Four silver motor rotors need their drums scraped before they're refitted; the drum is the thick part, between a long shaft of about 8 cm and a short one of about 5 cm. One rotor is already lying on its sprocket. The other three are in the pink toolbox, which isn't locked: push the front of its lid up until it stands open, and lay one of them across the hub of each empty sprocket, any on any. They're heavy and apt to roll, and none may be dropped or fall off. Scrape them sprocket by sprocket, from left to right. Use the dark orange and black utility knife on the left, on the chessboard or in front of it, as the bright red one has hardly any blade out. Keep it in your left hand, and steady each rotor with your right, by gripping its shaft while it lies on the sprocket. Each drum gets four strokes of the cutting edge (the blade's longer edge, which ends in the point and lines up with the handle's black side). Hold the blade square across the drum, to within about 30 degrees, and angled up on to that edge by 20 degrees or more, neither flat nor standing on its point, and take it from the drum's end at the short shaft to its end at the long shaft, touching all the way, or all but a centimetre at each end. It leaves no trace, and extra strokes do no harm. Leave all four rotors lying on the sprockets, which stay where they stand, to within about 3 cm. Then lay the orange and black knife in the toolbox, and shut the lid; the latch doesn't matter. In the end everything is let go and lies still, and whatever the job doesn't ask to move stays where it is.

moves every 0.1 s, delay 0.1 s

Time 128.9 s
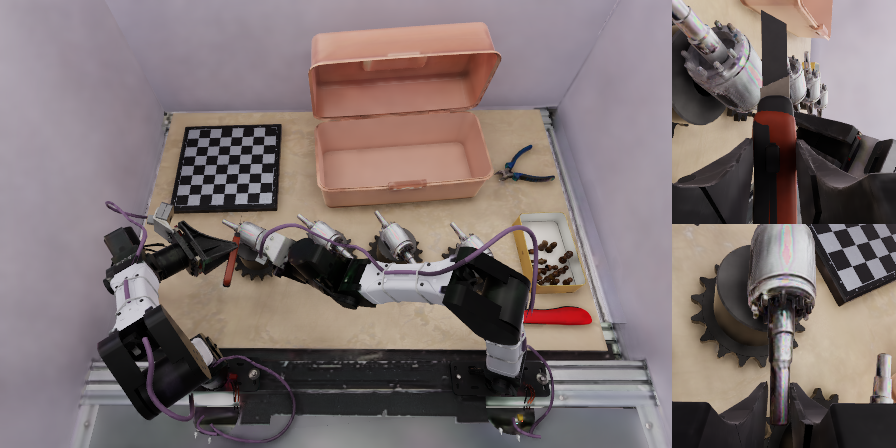C562 R466724352435552555543465583016 L442708351573527563532405503031

L535498475505513502490
L527500482502512500490
L523503485498510498490
L515507491494507496490
L510510494491505495490
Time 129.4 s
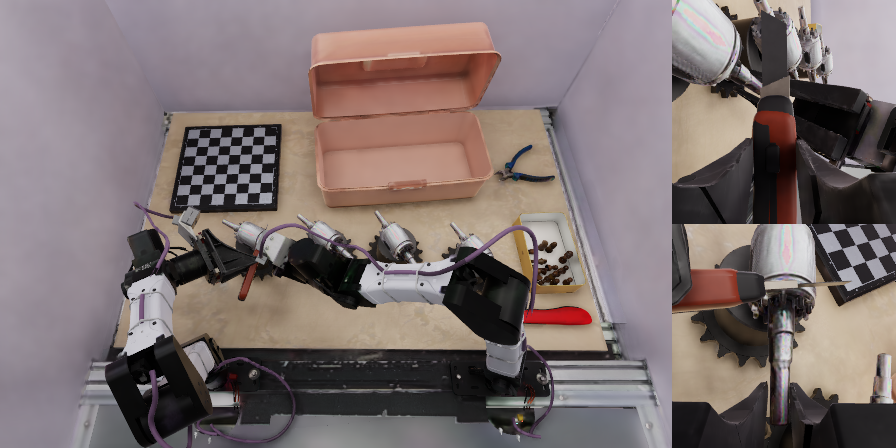C562 R466724352435552555543465583016 L453709343581526552534406494031

L505509498491503495490
L503508500491501496490
L502503499495501497490
L503500499
L503499499
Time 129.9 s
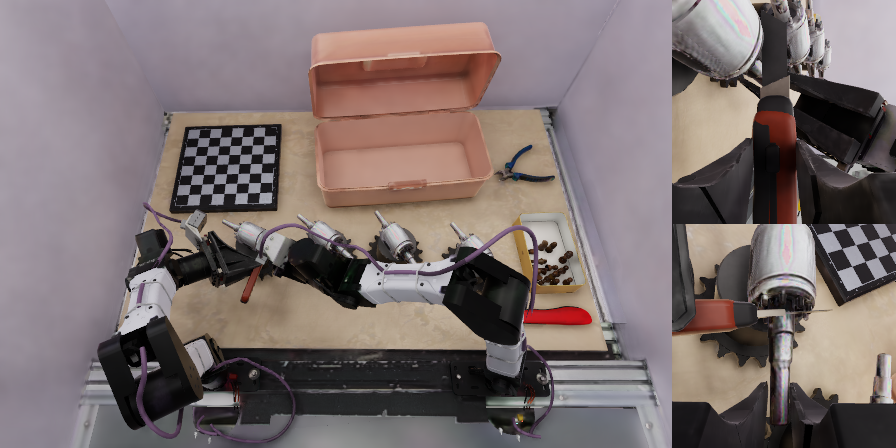C562 R466724352435552555543465583016 L454712343583527548530405502031

L503498499
L503498499
L503498498
L503498498
L502498499
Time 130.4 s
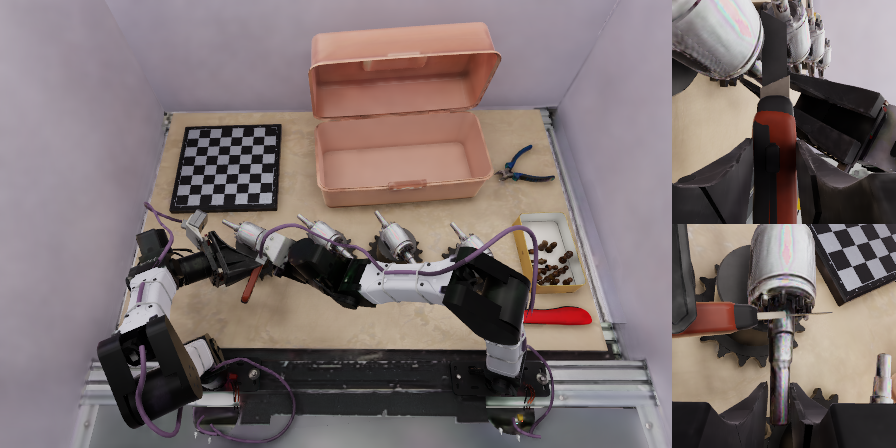C562 R466724352435552555543465583016 L454712343584527548530405502031

L501498499
hold
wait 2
L495499504500498499490
L490499508499496499490
L486498511499494499490
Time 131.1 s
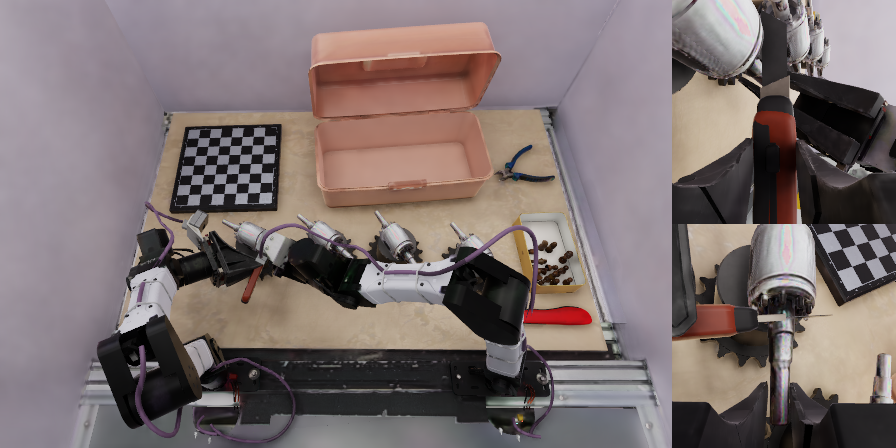C562 R466724352435552555543465583016 L454712343584527547529404504031

L482496513500492500490
L480492515502492501490
L477492517503491502490
L474492520503491503490
L473493521504491504490
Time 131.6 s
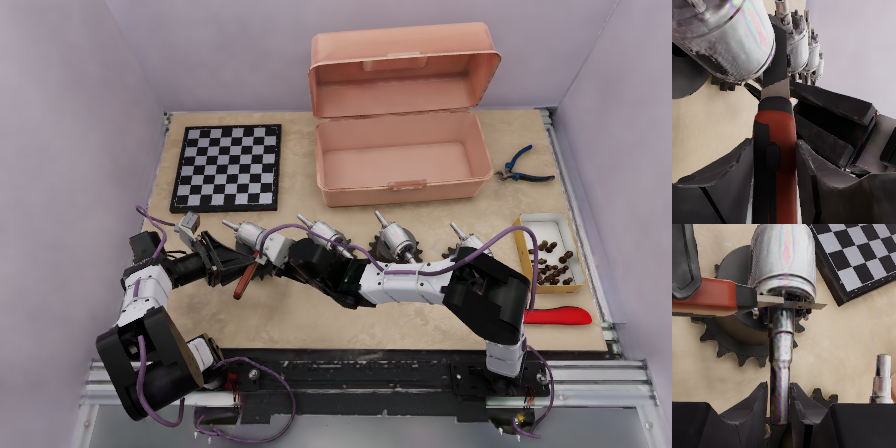C562 R466724352435552555543464583016 L451712345581526552525404509031

L476494520504493505490
L480496517505494506490
L490492513509499508490
L496488511512501510490
L500477510518504513490
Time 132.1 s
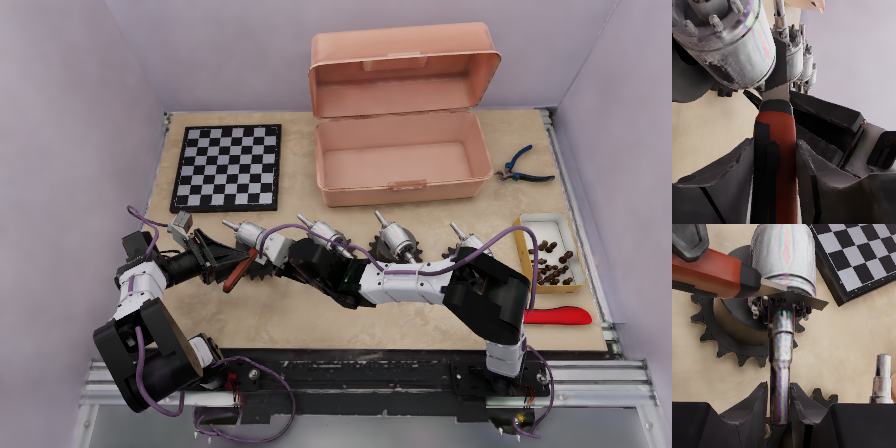C562 R466724352435552555543464583016 L448711347580526555523403512031

L504467510524506516490
L499462507522497521490
L495465501516488525490
L490474498510479527490
L487482497506474527490
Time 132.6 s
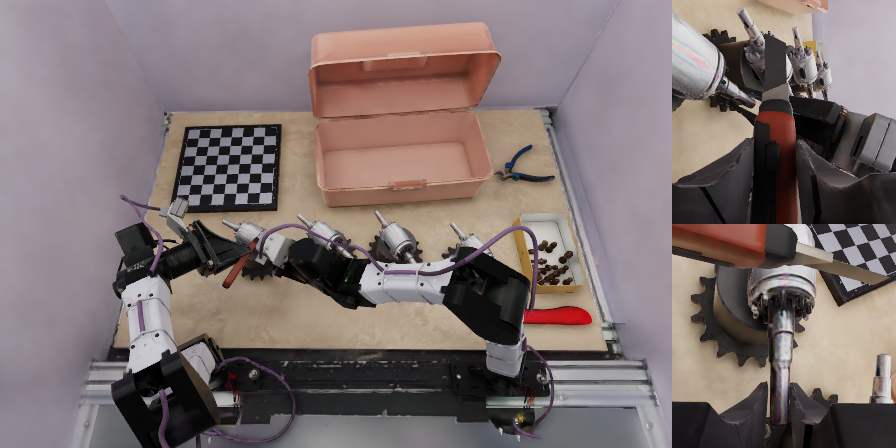C562 R466724352435552555543464583016 L450700346574528562542410490031

L480495507498477515490
L473503517493481505490
L469510525489486496490
L470511526490489494490
L479502519497494497490
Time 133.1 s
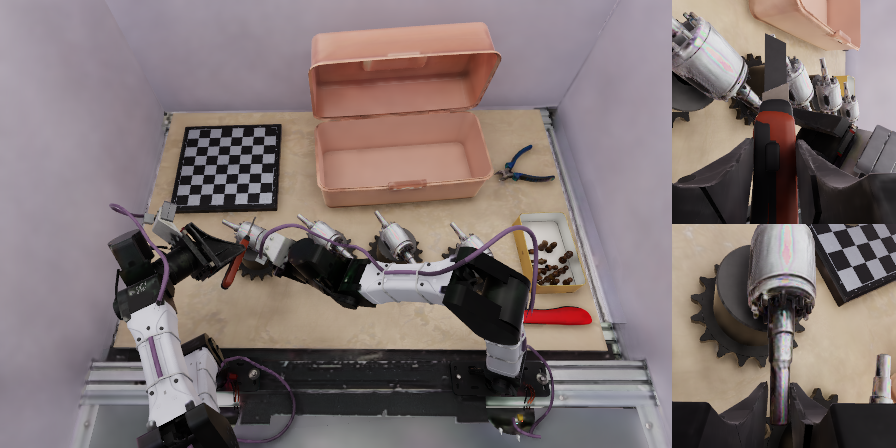C562 R466724352435552555543464583016 L446701347557539572553415504031

L487493514504497501490
L492487509508499504490
L494486508508499504490
L494487507507499504490
L494488507506499503490
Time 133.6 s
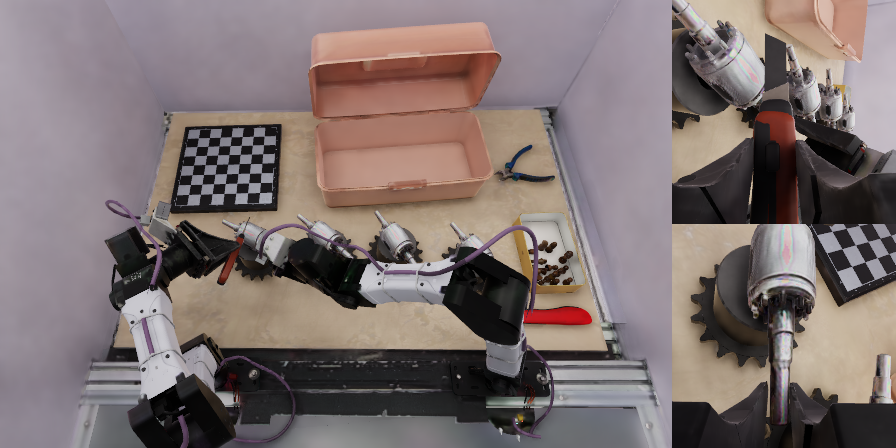C562 R466724352435552555543464583016 L443703350556541572549414511031

L495489507506500503490
L497492505504500502490
L499496503
hold
hold
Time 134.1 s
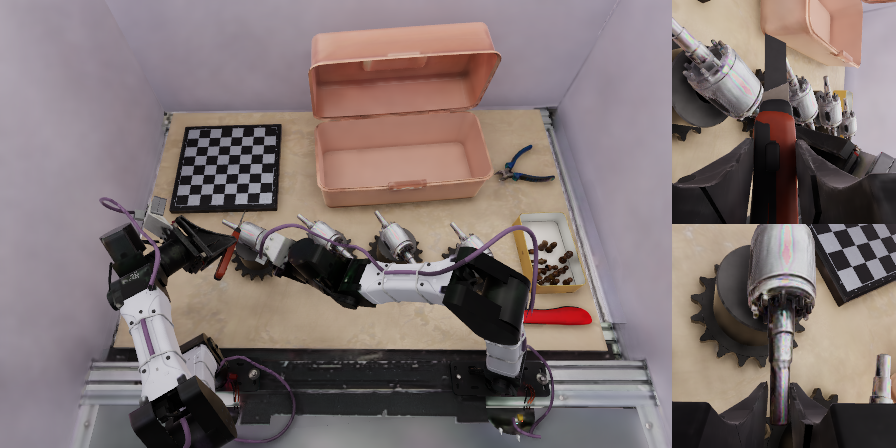C562 R466724352435552555543464583016 L441701352554538575552415506031

hold
L499504501497500497490
L498507503495501495490
L497511504493501493490
L496513504492501493490
L497511502494501495490
L499507500497501497490
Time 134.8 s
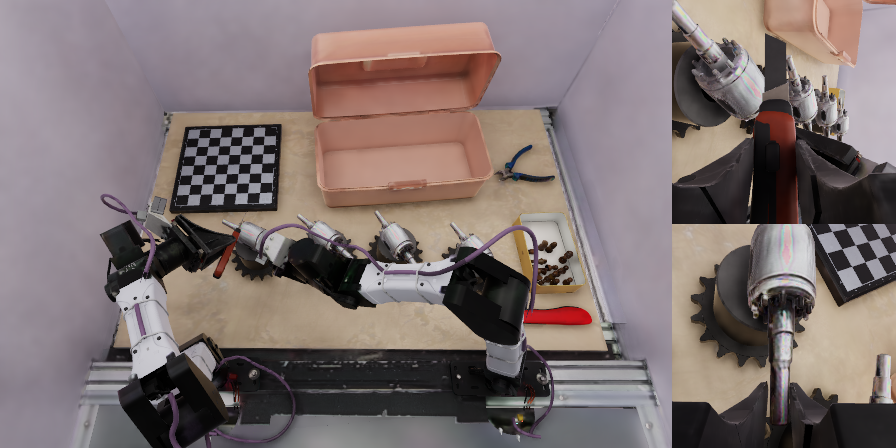C562 R466724352435552555543464583016 L440704353557540571545412513031

L500502499
hold
hold
hold
hold
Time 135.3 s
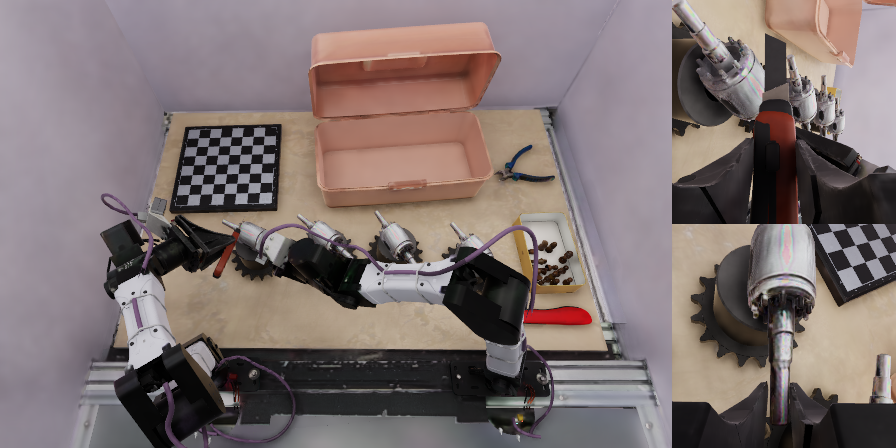C562 R466724352435552555543464583016 L440705353558540571543411515031

hold
hold
hold
L500505500497500498490
L500508501495500496490
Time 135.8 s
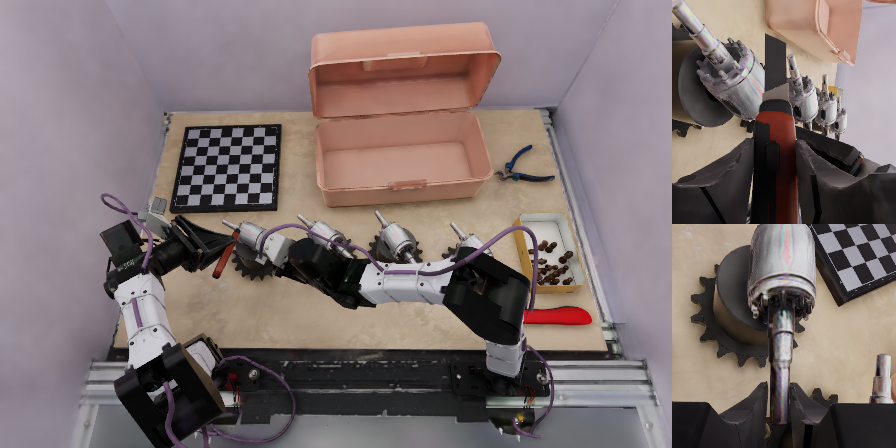C562 R466724352435552555543464583016 L440705353559540571544411514031

L499510501493499496490
L499509501494499496490
L506506499496502498490
L512505498496505498490
L518506496496508498490
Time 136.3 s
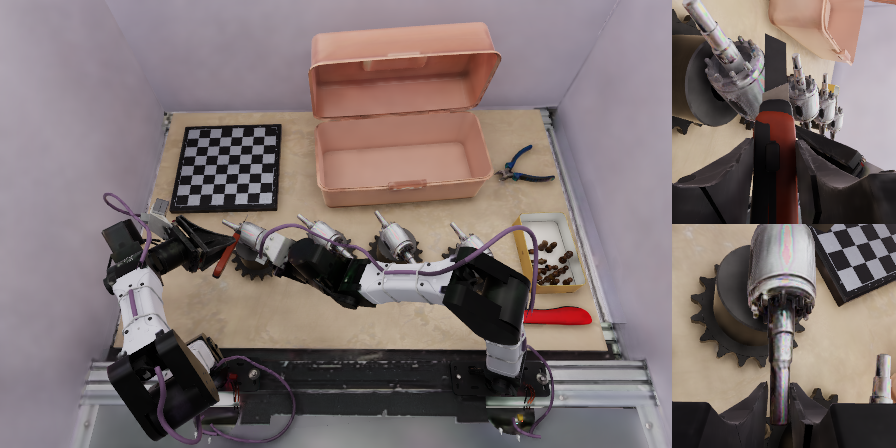C562 R466724352435552555543464583016 L440707354561541568541410518031

L523507494495510498490
L524507493496510499490
L524507492496510499490
L523507491495509499490
L521507491495509499490
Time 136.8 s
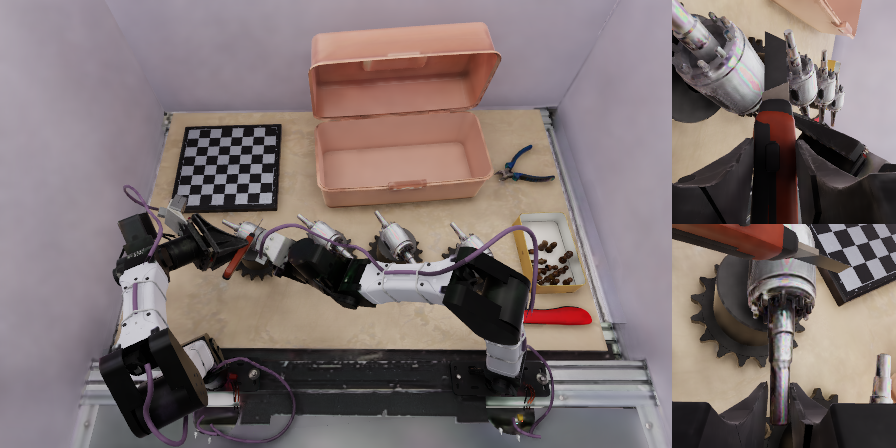C562 R466724352435552555543465583016 L447708353570541559541410514031

L522508490495509499490
L522508489494510500490
L517502490499507501490
L510496491503503503490
L499485493510497507490
